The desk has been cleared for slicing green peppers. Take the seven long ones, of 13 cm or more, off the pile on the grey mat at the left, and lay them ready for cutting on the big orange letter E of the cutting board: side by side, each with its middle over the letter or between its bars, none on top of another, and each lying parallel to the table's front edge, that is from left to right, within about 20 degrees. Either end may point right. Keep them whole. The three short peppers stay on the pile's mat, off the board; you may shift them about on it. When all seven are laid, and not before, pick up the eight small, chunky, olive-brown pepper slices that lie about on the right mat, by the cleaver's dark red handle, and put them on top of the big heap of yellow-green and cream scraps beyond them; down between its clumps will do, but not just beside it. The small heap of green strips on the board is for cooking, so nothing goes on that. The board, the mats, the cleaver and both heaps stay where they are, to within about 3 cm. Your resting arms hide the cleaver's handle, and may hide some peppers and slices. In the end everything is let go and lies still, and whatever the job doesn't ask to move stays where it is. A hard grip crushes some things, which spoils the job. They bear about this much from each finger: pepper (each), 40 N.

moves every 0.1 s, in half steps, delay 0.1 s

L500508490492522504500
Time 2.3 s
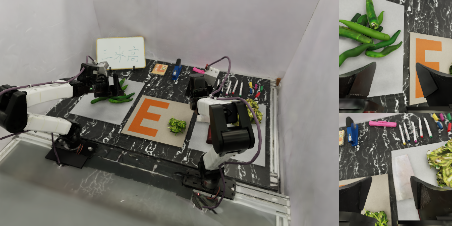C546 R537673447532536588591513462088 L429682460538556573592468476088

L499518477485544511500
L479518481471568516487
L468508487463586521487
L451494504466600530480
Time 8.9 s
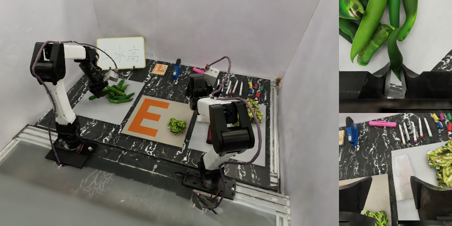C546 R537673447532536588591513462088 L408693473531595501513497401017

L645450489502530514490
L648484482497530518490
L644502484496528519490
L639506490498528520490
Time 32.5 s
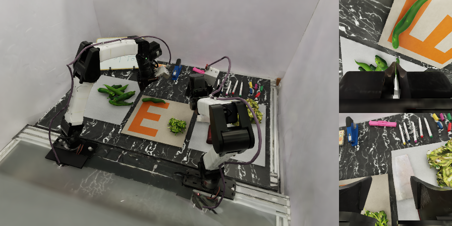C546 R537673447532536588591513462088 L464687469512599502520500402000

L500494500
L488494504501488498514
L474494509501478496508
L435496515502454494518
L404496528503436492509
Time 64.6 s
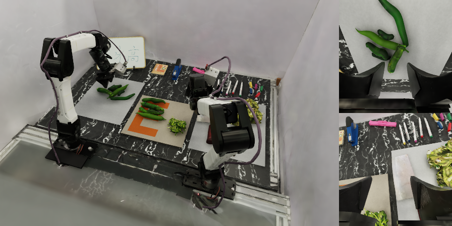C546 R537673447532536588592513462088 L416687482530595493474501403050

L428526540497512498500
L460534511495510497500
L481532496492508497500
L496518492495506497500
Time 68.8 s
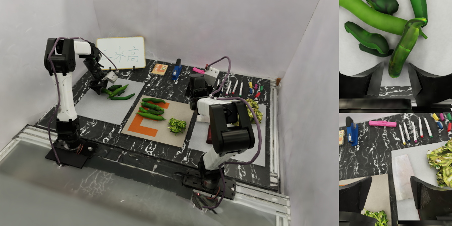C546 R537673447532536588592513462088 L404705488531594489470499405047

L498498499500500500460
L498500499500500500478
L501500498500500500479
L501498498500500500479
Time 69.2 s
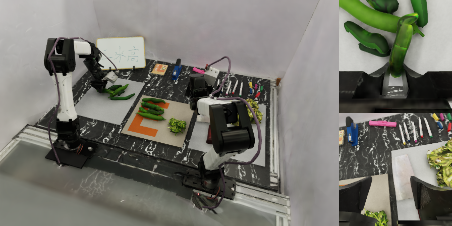C546 R537673447532536588592513462088 L404705488531594489470499405022

L500474493496500499490
L500450486491498499490
L517418475496494502490
L538394470502488504490
L572410443509484509490
L602424425515484510490
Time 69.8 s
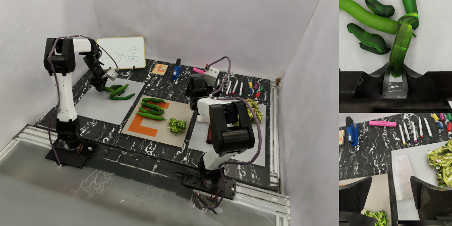C546 R537673447532536588592513462088 L408697485529595487473495404022

L615452403514482512490
L615474400512480511490
L610486406512476511490
L609486411515474510490
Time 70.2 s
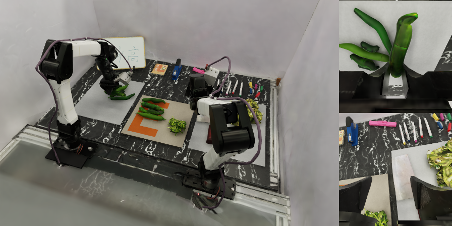C546 R537673447532536588592513462088 L426693465521597489475494403022

L613484413515474510490
L613484413516474509490
L613484413514476508490
L609486411514476508490
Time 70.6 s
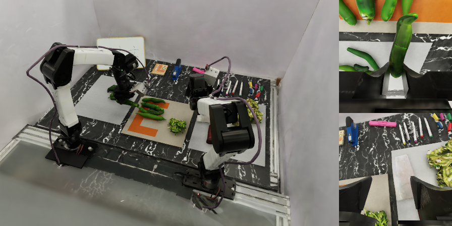C546 R537673447532536588592513462088 L442693451514599492478496403022

L607492421514480505490
L611498434512484501490
L587520463510488497490
L565538485509490494490
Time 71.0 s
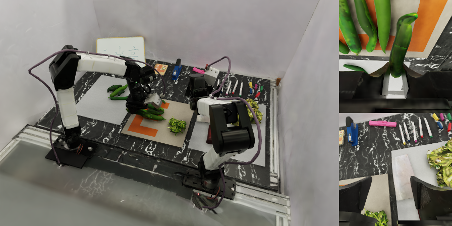C546 R537673447532536588592513462088 L459695434508600496480498402022

L538540502509492491490
L524540512507494493490
L515534510506498495490
L515528510506498495490
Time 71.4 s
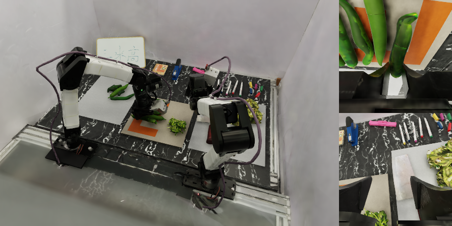C546 R537673447532536588592513462088 L462700433508600498483499401022

L511522508503500495490
L510518507
L510512507
L510508507
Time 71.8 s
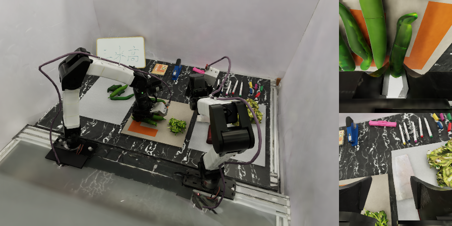C546 R537673447532536588592513462088 L462704434508600498483499401022

L510502507
L511502505
L509502504
L509502504
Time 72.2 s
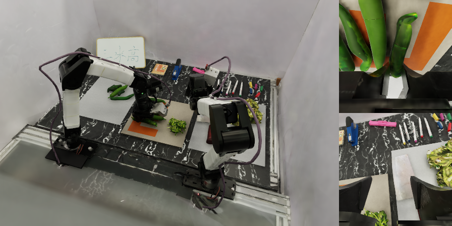C546 R537673447532536588592513462088 L462704434508600498483500401022

L508500506
L507500505
L505498503
hold
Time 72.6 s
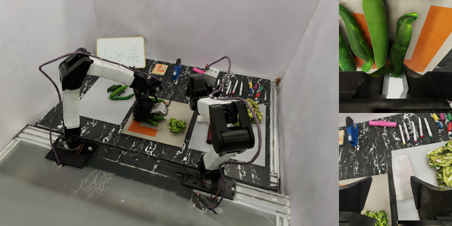C546 R537673447532536588592513462088 L463705434510600499483501401022

hold
hold
L500498500502500501514
L500500500502500501513
L500498500502500501512
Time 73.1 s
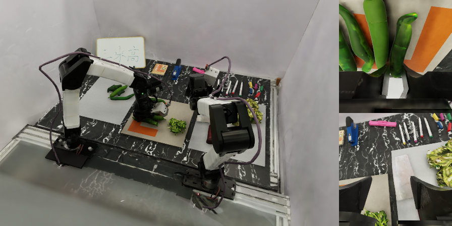C546 R537673447532536588592513462088 L463705434510600499483501401028

hold
hold
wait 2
L493474495496502502500
L485446490494504505500
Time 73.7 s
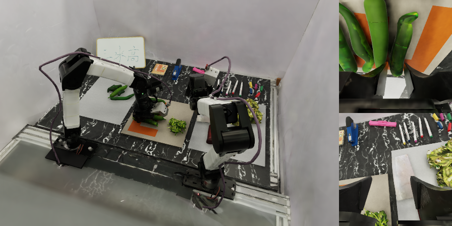C546 R537673447532536588592513462088 L463705434509600500484501401034

L472418519494502501500
L462398547495498494500
L439414587496494488500
L421434616498488482500
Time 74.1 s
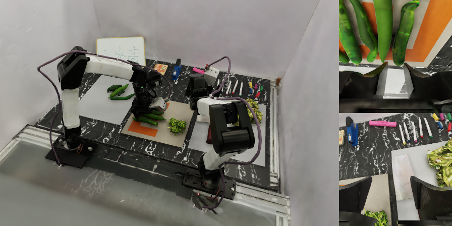C546 R537673447532536588592513462088 L459695441509600498486500401034

L409460622497488483500
L410474617496490485500
L422478614497492483500
L433482612500492483500
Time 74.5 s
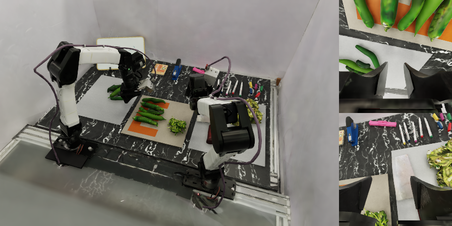C546 R537673447532536588592513462088 L443691461514599500500500400034

L449508589500494486500
L463530567498496489500
L483538532497502490500
L496536517496504492500
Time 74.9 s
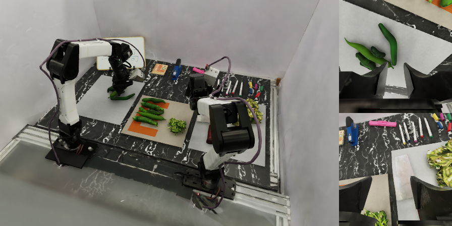C546 R537673447532536588592513462088 L433693474517599501508500400034

L505524503497504493500
L506516499497504493500
L504510498497502493500
L503508495497502493500
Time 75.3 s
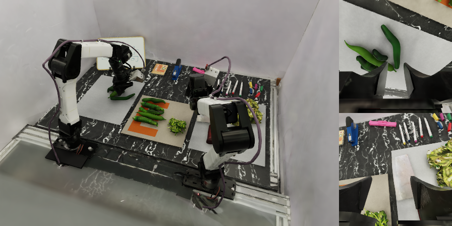C546 R537673447532536588592513462088 L434695475518598501506500400034

L503508495497502493500
L503508495496502495500
L502504497496502495500
hold
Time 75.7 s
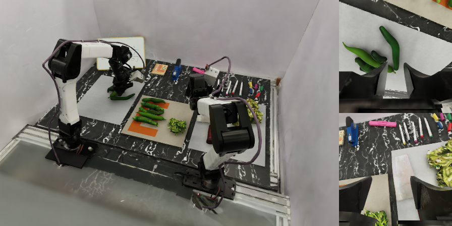C546 R537673447532536588592513462088 L434696474519598500506499400034

hold
hold
hold
hold
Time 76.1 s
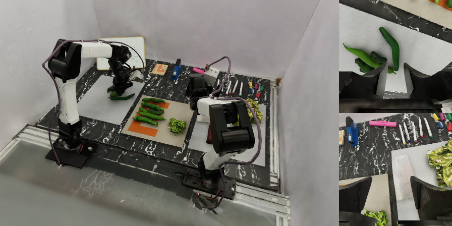C546 R537673447532536588592513462088 L434696474521598499505498400034

hold
L502520504503498500500
L506538509506498499500
L504550508
L504550505502498501500
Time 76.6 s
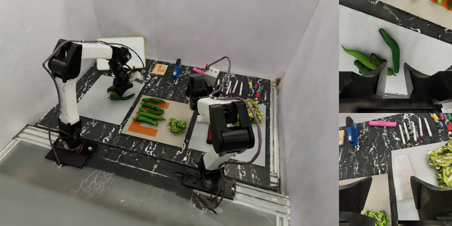C546 R537673447532536588592513462088 L434699474521598499505498400034

L502536504
L502526501502498501500
L500514500
L502506501
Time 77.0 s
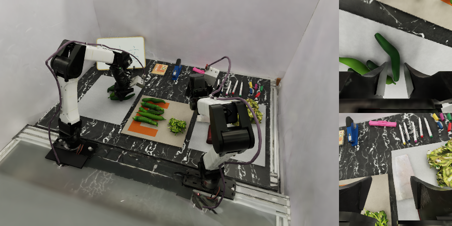C546 R537673447532536588592513462088 L434705474521598499505498400034

hold
hold
hold
hold
L500502497499498502466
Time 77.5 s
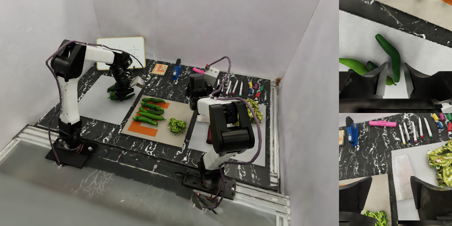C546 R537673447532536588592513462088 L434706474521598500505499400034

L498502499499498502466
L497502498499498502478
L498500499499498502489
L498500499499498502489
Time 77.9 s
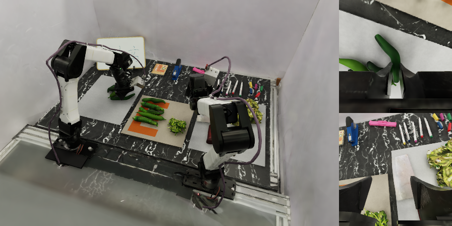C546 R537673447532536588592513462088 L434706474521598499506498400012

L498500499500498500489
L493474493496502502490
L490450486493504503490
L507416466496510499490
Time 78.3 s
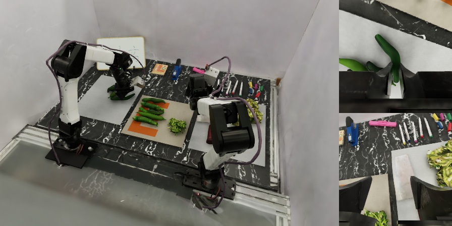C546 R537673447532536588592513462088 L434705473520598498506496400012

L530386450502516497490
L563398417507528493490
L592416391511536488490
L597448366508540489490
